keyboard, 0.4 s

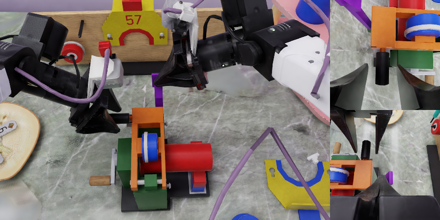R -14 484 354, -94 33 -4, -4 -1 100, 0. L -103 544 307, 82 58 -1, 4 -8 -100, 48. Camera 706, -1 86 51, 100 1 0

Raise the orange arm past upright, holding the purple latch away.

R> w2 L> r3 s1 x39
